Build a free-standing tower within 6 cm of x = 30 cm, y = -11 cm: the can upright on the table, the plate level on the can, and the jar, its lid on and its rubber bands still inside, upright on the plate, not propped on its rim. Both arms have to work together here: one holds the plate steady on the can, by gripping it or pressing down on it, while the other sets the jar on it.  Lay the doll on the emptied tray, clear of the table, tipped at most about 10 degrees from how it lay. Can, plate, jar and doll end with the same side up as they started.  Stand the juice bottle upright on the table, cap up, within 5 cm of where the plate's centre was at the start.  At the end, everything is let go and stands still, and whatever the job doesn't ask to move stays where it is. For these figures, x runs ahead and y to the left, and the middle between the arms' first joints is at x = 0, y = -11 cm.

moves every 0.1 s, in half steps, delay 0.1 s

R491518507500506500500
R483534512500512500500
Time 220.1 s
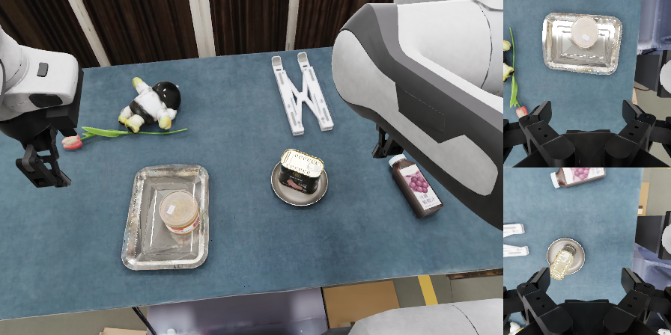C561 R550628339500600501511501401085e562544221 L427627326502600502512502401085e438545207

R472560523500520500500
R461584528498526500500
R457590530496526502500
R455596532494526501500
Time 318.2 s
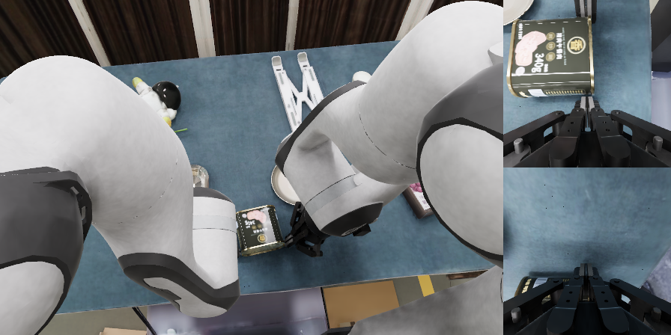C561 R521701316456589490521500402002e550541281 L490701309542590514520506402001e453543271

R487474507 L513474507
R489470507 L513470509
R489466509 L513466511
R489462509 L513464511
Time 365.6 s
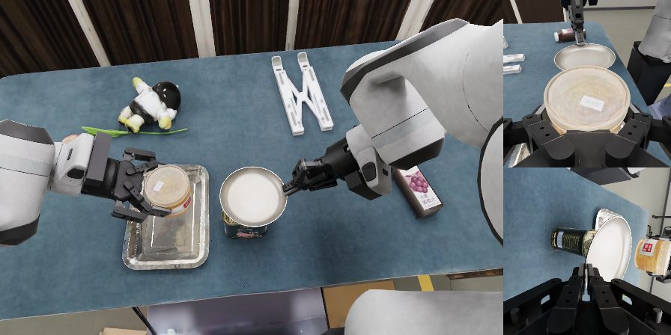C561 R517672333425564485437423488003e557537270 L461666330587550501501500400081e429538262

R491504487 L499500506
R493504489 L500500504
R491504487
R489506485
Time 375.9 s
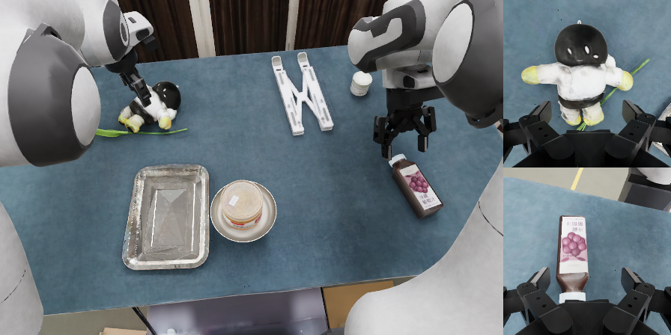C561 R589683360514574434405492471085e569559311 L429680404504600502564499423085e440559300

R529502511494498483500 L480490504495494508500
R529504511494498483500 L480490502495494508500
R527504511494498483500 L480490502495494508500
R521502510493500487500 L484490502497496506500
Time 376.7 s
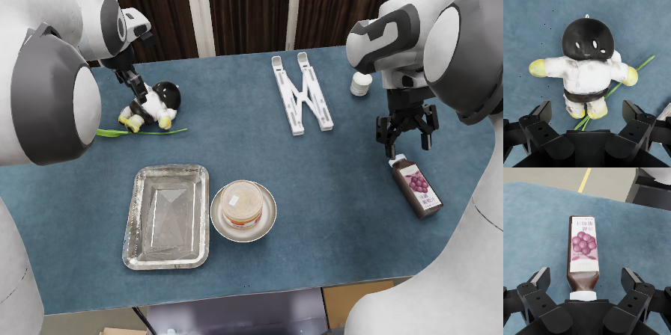C561 R592685362518571432405495469085e569562314 L426678405501600501566500425085e440560301

R514496503497500490500
R510498503497500492500
R506500503
hold
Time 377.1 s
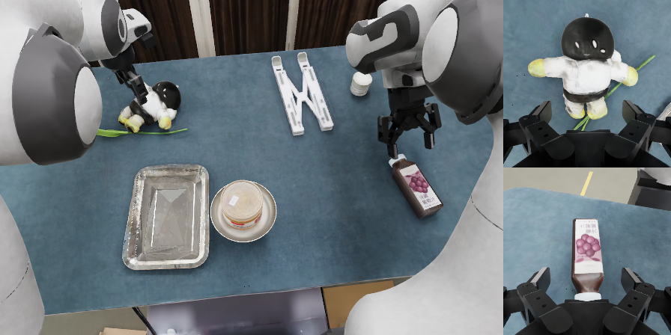C561 R593684362521570431405499469085e569562315 L426678405501600500566500425085e440560301

hold
hold
hold
hold
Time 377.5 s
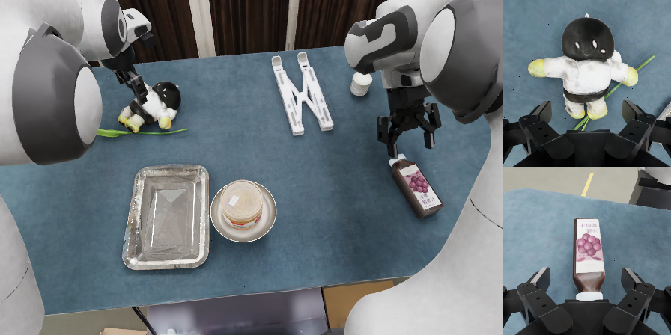C561 R594685362522569431405499469085e569563315 L426678405501600500566500425085e440560301

hold
L500518500
L500536500
R501510488 L502564500
R504522476502498502500 L502586502502498500500
R508540459502496502500 L504588504
R513558445502494502500 L506580505
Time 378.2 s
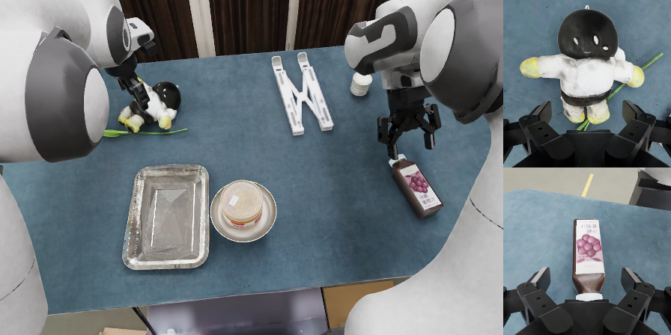C561 R594685361522569431405499469085e569563315 L426686404499600499565500424085e440563304

R514560443502494502500 L508566505
R513554447 L507554507503496494500
R510544457 L507546509505496494500
R511538465 L507542511505496492500
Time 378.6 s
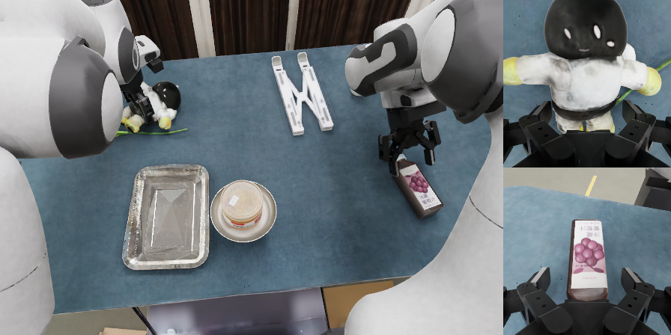C561 R596693354524568430406499466085e570563315 L426697403497600498565501424085e441568308

R511534471506500501500 L507530513505496492500
R511534471506500501500 L507520511505496492500
R506526478506500503500 L507512511505496492500
R504520484 L507508509503496492500
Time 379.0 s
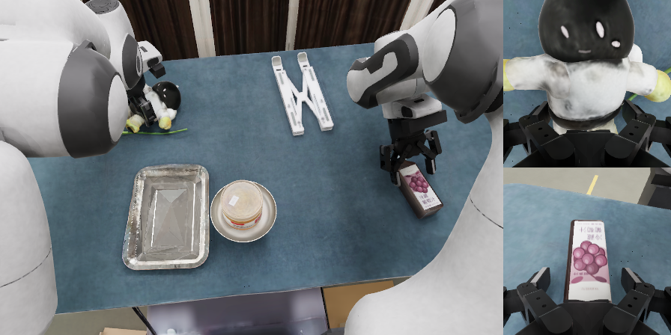C561 R597696351525568431406499466085e570563315 L426700404497600499565501424085e441570309

R503514490 L507508509503496492500
R503512494 L507508509503496492500
R503510494506502503460 L505506507503496492460
R503508492504502500460 L504506504503498494460
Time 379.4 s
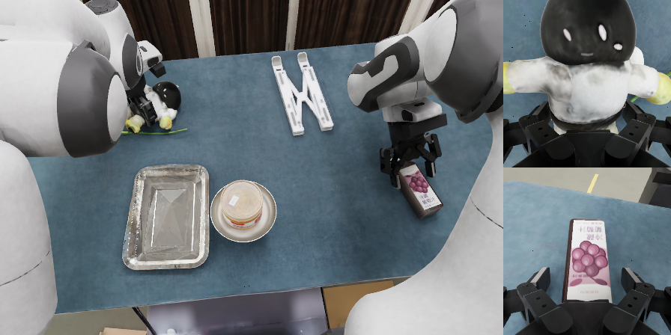C561 R597697350524569431406499466084e570563315 L426700404499600499566501425084e441570309

R501504494502500500460 L502502502502500496460
R498500496502500500460 L500504500500502498460
R496496500502500500460 L500506496500502500460
R496498500502500500460 L500506496500502500460
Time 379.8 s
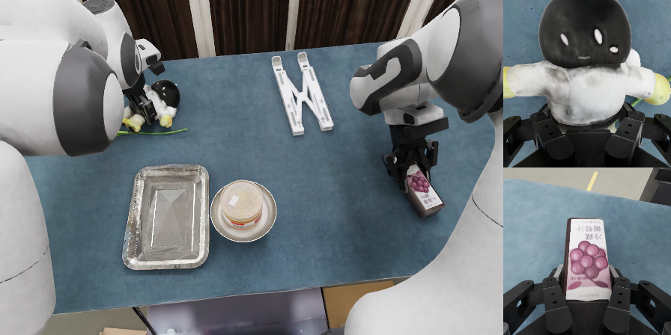C561 R598699349524569432406499466048e571563315 L427700405501600501567500426069e440570310

R496498500502500500460 L500506496
R496498500502500500460 L501506494
R496498500 L501506494
R496498500 L501506494
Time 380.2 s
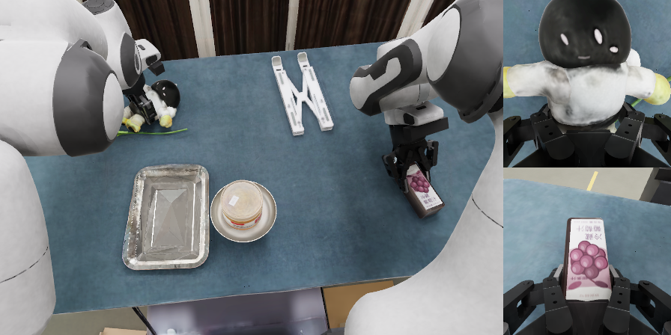C561 R598699349524569432406499466048e571563315 L427700406501600501567500426069e440570310

R496498500 L501506494
L501504494
R498484500 L501492494
R498472500 L501478494
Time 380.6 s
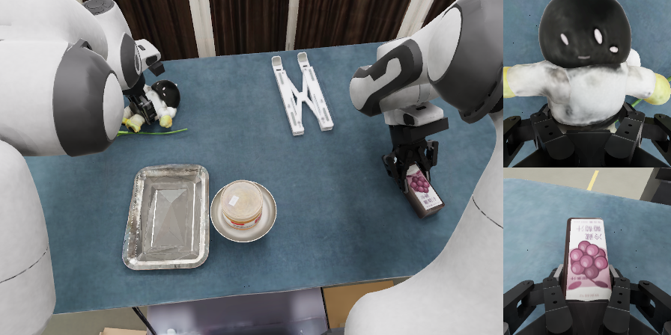C561 R598698349524570433406499466048e571562314 L427700406501600501567500425069e440570310

R498448500 L501454494
R500424500 L501430494
R500402498 L499406492
R501388494 L499384490
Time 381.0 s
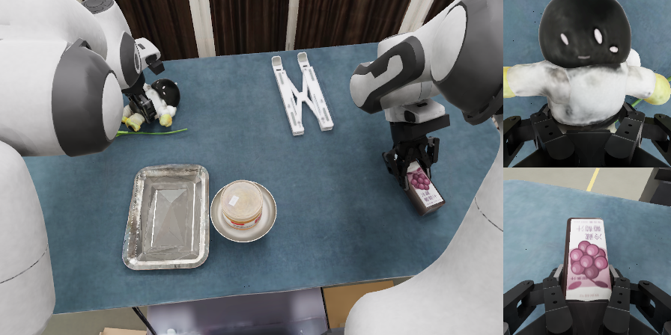C561 R597694350525571434406501466048e570559311 L427698406501600502567501425069e440569309

R499410490494502501490 L497394488
R497438490494500503490 L495414485
R495464487493500505490 L494440483
R495480487491500507490 L494458481495502506490
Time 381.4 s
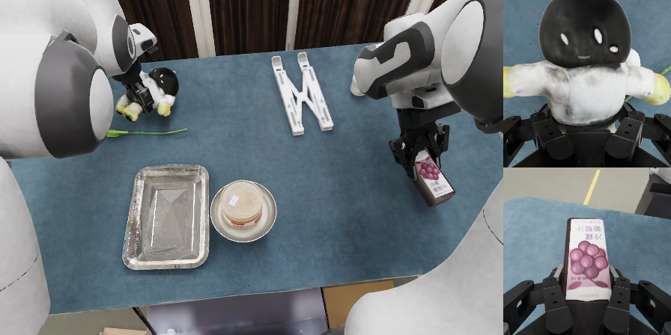C561 R598685350526572435406503466048e569555307 L427689407503600502567500426069e440565306

R495484489491500507490 L494468481497502506490
R495482493491500507490 L497476486
R496484498493500505490 L499484490
R496486502496502504490 L500492496
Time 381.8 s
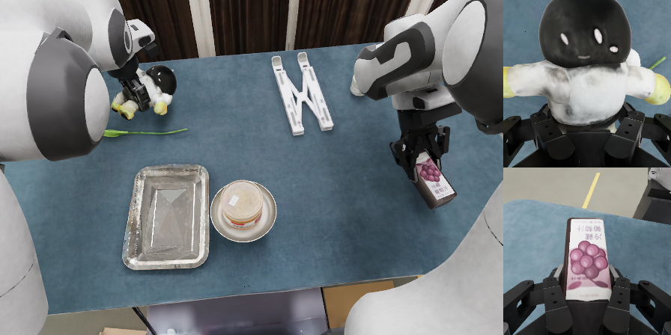C561 R598684348525570433406500465048e569554306 L427685405501600501565500424069e440563304

R497488506
R499492506
R502496504 L500504504
L500502504
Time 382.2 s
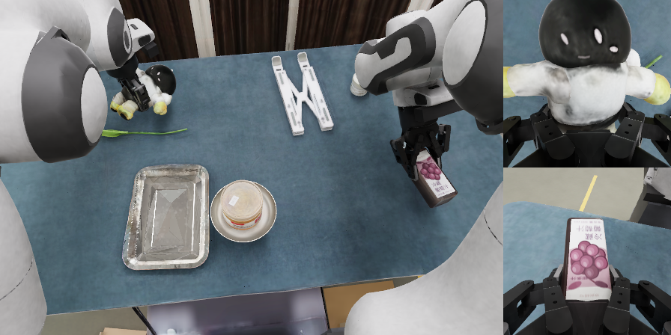C561 R597682349524570432406499466048e569554306 L427684404500600501566500425069e440562303

L500502504
L500502504
L500502504
L500502504
L500502504
L500502504
L500502504
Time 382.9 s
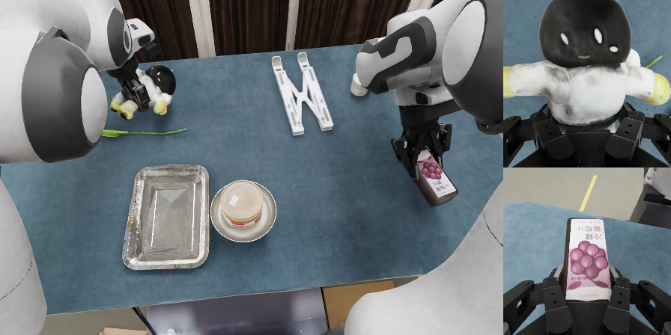C561 R598682349524570432406499466048e569554306 L427684404500600501566500425069e440562303

L500502504
L500502504
L500502504
L500502504
R490500499504498504490 L506502484500494500490
R482496500509494509490 L512502463500490500490
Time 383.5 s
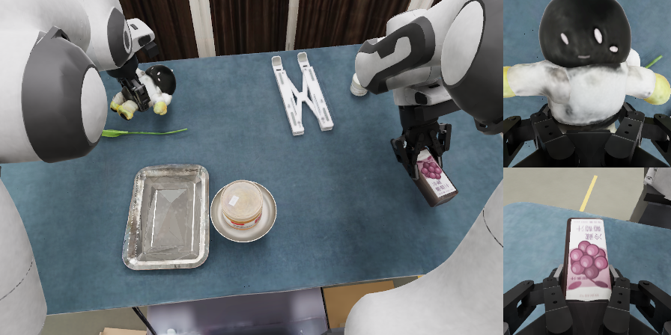C561 R597682349524570432406499466047e569554306 L427684404500600501566500425069e440562303

R470492503515490515490 L520502434500486500490
R461486504522488518490 L527498410500484500490
R458480502524488518490 L528490396502482500490
R454476500526488519490 L529484386502482498490
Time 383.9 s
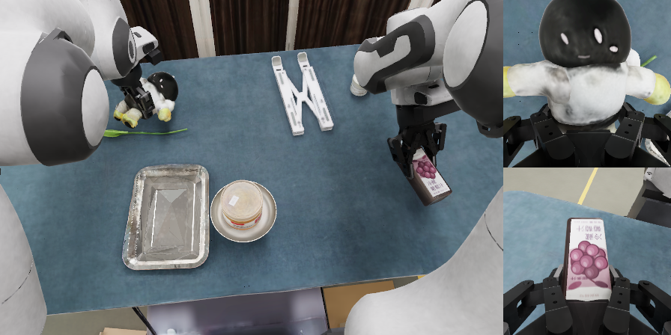C561 R594682350521574436407494463047e568552304 L429687398500600499571500430069e441560301

R452476497528486521490 L527480382502482498490
R452480497530486521490 L528480380502480498490
R464484495525490516490 L520480401502484498490
R464486495525490516490 L521482404504484498490
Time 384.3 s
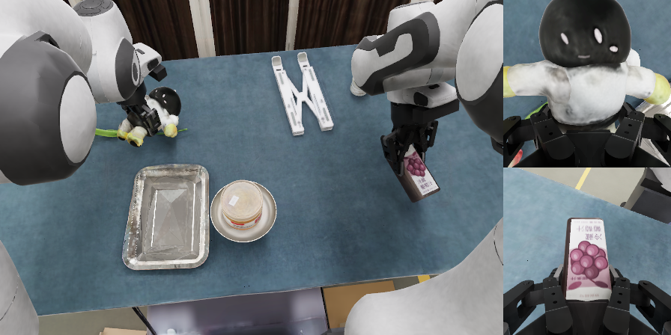C561 R587680351516583446411489457047e566547296 L433687385500600499578500437069e442553293

R464486497524490518490 L522482402504484498490
R460488500526488521490 L524484394504482498490
R468488499523490516490 L523484408504486498490
R468488499525490516490 L523482406504486498490
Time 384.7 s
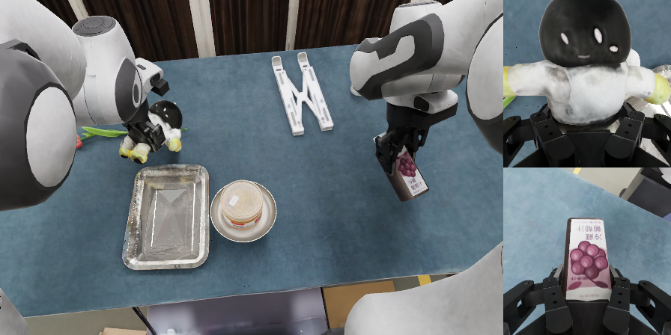C561 R581679351510589456414485450047e564543289 L437687371499600499583500445069e442548285

R464488501526490519490 L525482404504484498490
R460490502528488521490 L526482396504482498490
R470490499523490514490 L523482412504486496490
R470490499525490514490 L523482408504484496490
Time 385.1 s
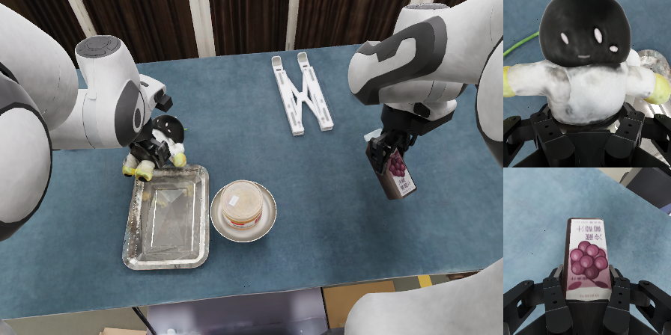C561 R576679352504593464418482445047e563541284 L440687361499600499587501451069e441544278

R466490501525490516490 L523482406504484496490
R462492502528488519490 L526482398504482496490
R472492501525492514490 L524482414504486496490
R468492501525490514490 L525484410504484496490
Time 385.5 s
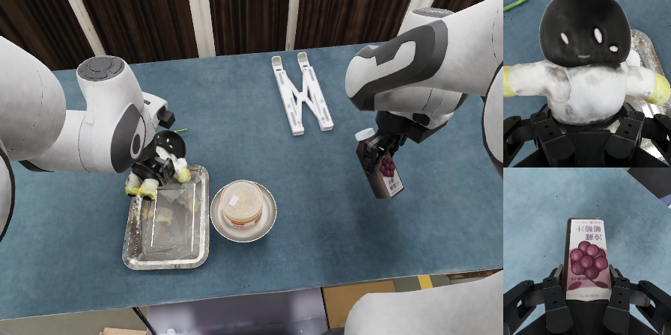C561 R570679352496596473423480440047e562540280 L443687349498600498591501458069e439541271

R464492503527490517490 L527486406504482496490
R459494504531488517490 L530488402505482494490
R449494505534486521490 L531502409507484495490
R439496504538484524490 L528516416507486495490
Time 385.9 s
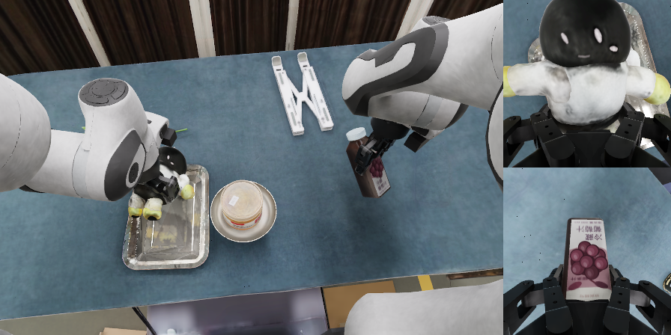C561 R563679353486598483428478434047e561539276 L446687337498600498594501467069e437539264

R431494505542482526490 L522534438506490497490
R429494505544482526490 L516548455504494496490
R431494503542480526490 L510552475
R435494504542480526490 L507558489
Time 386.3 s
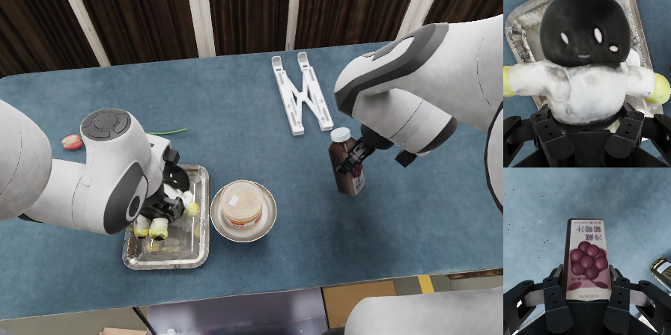C561 R552680354469595500438480424047e559538273 L449691328500600500596500471069e437538262

R437494504542482524490 L502548496
R441496506542482524490 L500536500
R441496506540482524490 L500522502
R445498507536484524490 L501510506
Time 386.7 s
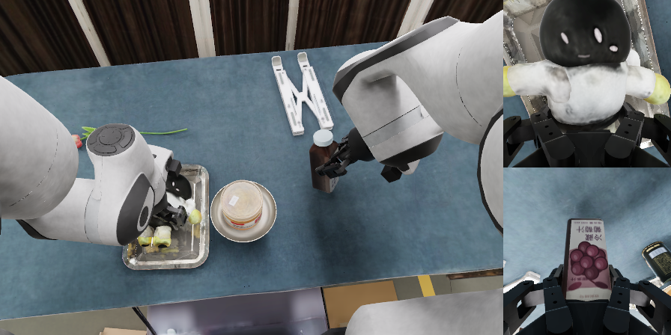C561 R538680355451585517451489414047e558538272 L449697326500600500596500472069e440540268

R461500504525488516490 L503506508
R469508505521490516490 L503504510
R473516505520490518490 L503504508
R482518504515492513490 L502506504
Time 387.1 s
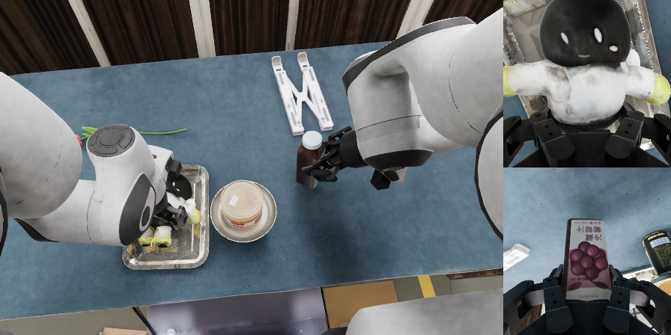C561 R531679356440576525458497410047e557538273 L449697327500600501596500472069e441540269

R490530503509494509490 L500506502
R494534503 L500504500
R493532507
R495528510
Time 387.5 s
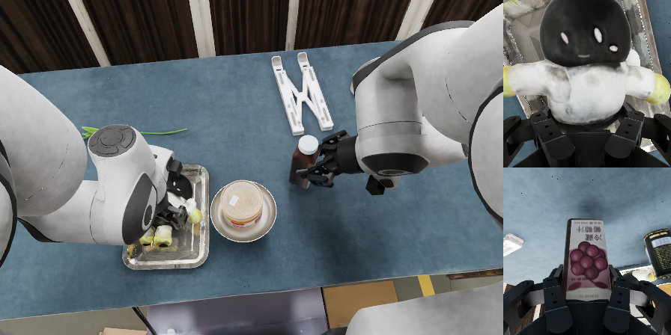C561 R529681355437573527460499408047e558539276 L449698327500600501596500472069e442541270

R497526512
R497528512
R499530510
R499534510
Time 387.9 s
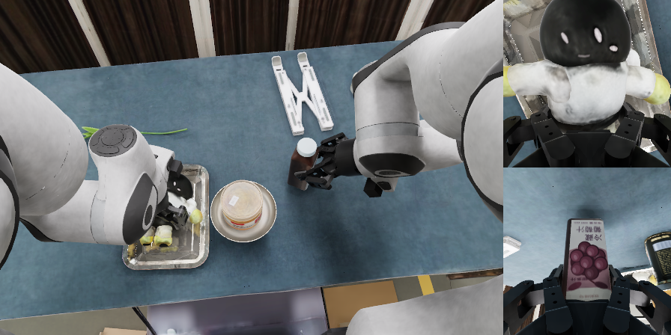C561 R529683355437572527460499408047e558540279 L449698327500600501596500472069e442541270

R499530510
R499524510
R499518510
R501514510
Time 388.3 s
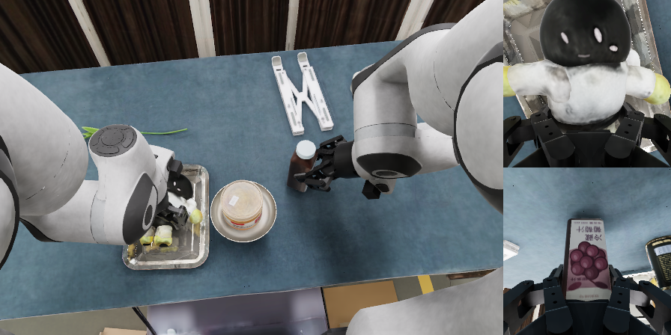C561 R529685355436572527460499408047e558540281 L449698327500600501596500472069e442541270

R501512508
R501512508
R501512506
R502512504
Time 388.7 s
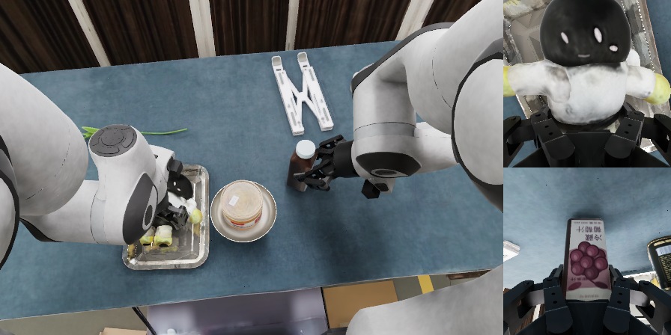C561 R529686356436572527460499408047e558541283 L449698327500600501596500472069e442541270

R502508502
R502504502
hold
hold
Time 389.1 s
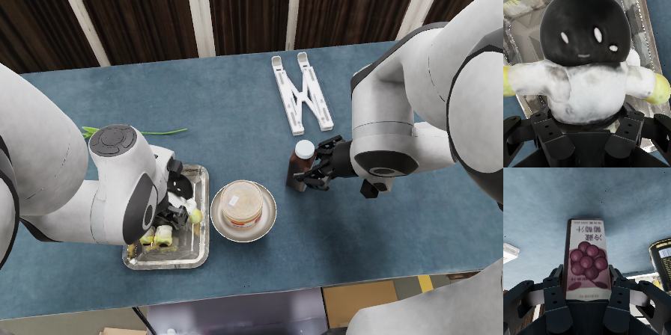C561 R528687356436572526460499408047e558541284 L449698327500600501596500472069e442541270

hold
hold
hold
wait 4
R504498498502500500538 L500498500500500500516
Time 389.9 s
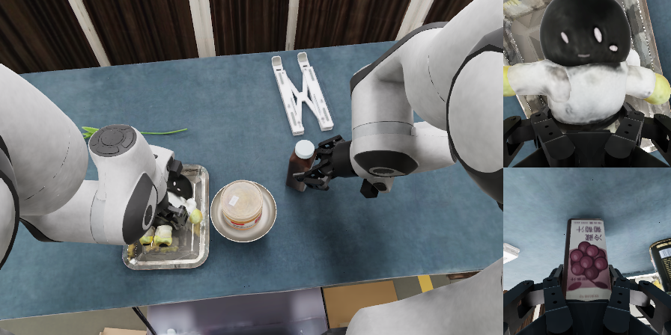C561 R528687356436573526460499408047e558541284 L449698327500600501596500472069e442541270

R502498498502500500538 L500498500500500500516
R502498498500500500538 L500498500500500500516
R500498496500500500530 L500498500500500500512
R509484493500498500516 L500480500
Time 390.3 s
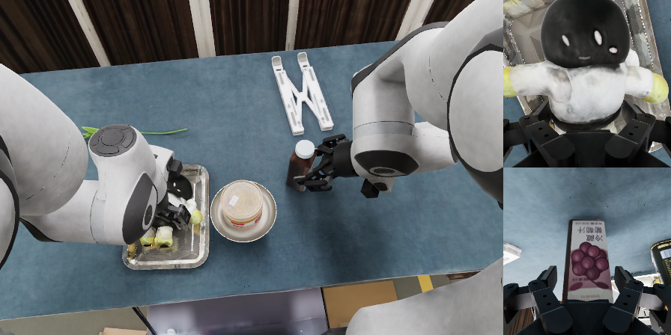C561 R529687357437573527460499408082e558541284 L449698328500600501596500472085e441540269

R517470488 L500464498
R536438479 L500446496
R553410467 L499430494
R560390458 L499412492
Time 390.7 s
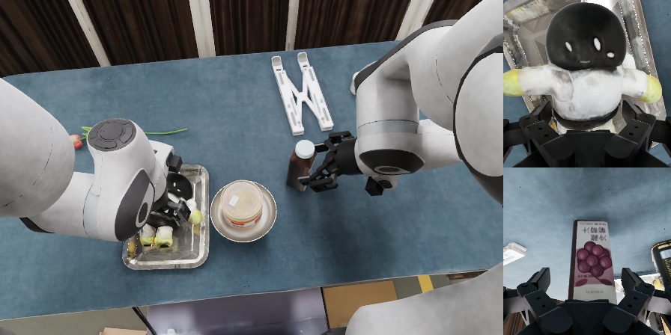C561 R533684357438574527461500408085e559540279 L450693329500600501596501472085e438539263

R559380451 L497398490
R537408453 L493408487
R514440457497500506500 L487426489
R498472462495498506500 L485448489
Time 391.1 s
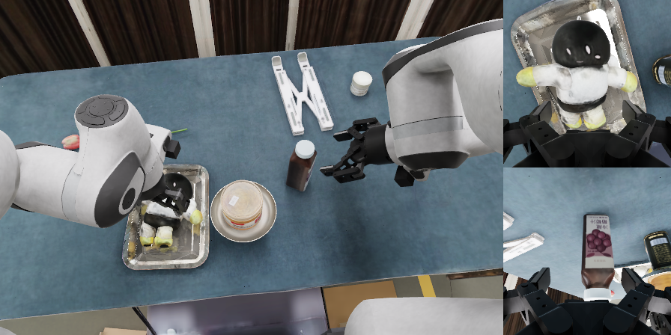C561 R542671355438573529459502409085e559537265 L451681329501600500596499472085e432537251

R489492467493498505500 L483466488
R491498473491496505500 L485480487
R492498477492498503500 L485484489
R494496481494498503500 L485484489
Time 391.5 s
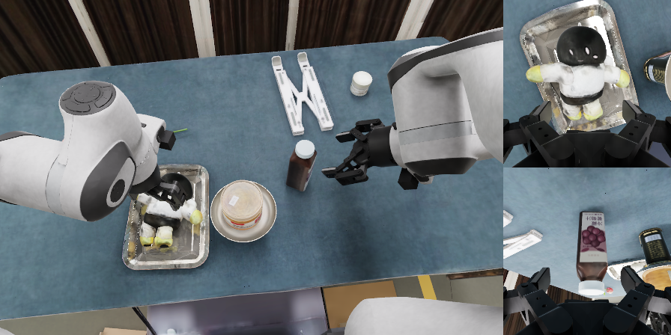C561 R541669353437573529460501408085e559536260 L451675329502600501596498472085e428536242

R497494490 L485482491
R497494494 L485482492
R496494498 L485486492
R496496498 L482490494
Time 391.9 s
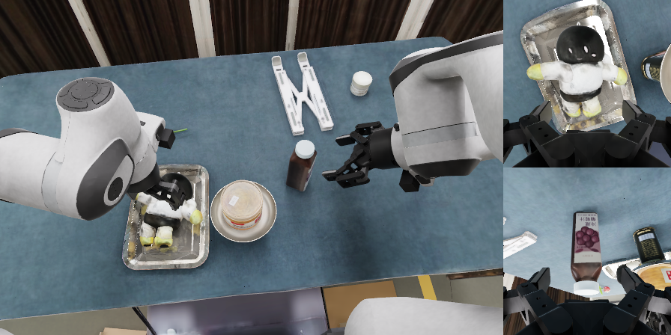C561 R541669351436572527460499408085e559536259 L451672328503600501596498472085e427537240

R496498500 L482494494
L482498494499502506500
L482500494499502506500
L484500494499502506500
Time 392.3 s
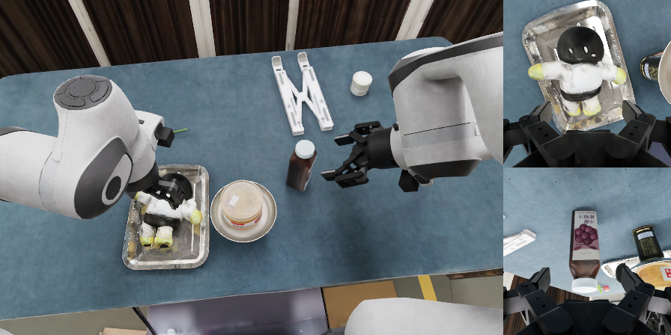C561 R540668351436572527460499408085e559536258 L451672328502600501596498472085e426537239

R502502500 L486500495
R502502500 L492500495
L496500496
hold
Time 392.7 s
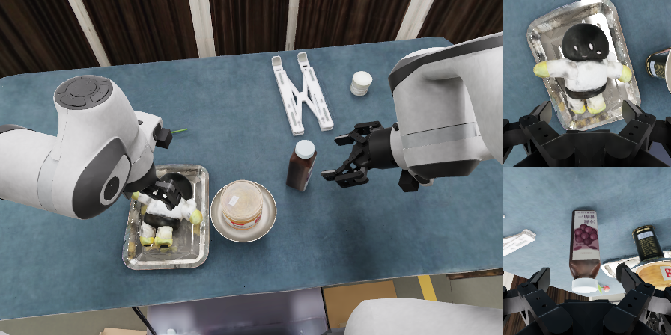C561 R540668351436572527460499408085e559536258 L449672328500600500596500472085e427537238

hold
hold
hold
hold
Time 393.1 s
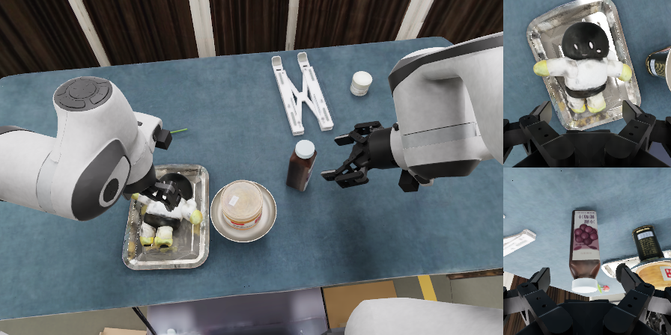C561 R540668351436572527460499408085e559536258 L449672327500600500596500472085e427537238

hold
hold
hold
hold
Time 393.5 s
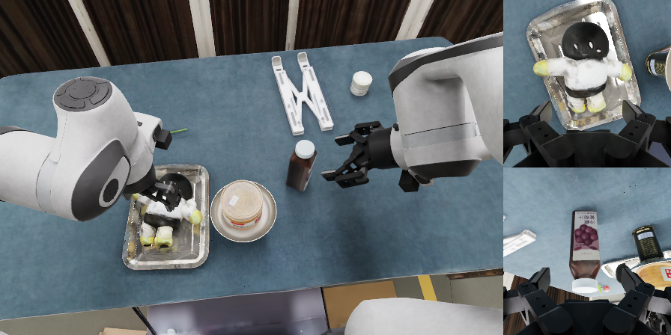C561 R541668351436572527460499408085e559536258 L449672327500600500596500472085e427537238

hold
hold
hold
hold
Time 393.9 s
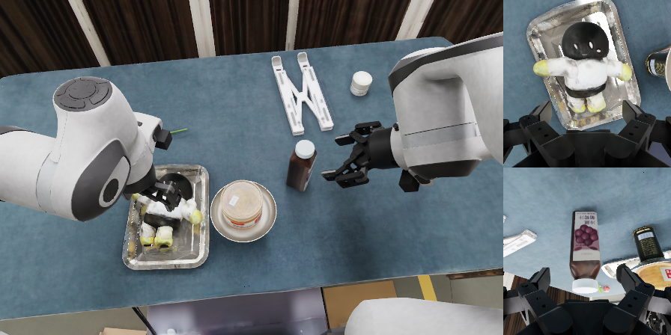C561 R541668351436572527460499408085e559536258 L449672327500600500596500472085e427537238

hold
hold
hold
hold
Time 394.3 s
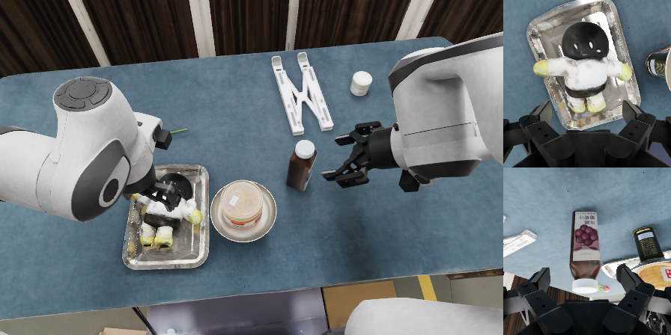C561 R541668351436572527460499408085e559536258 L449672327500600500596500472085e427537238

done
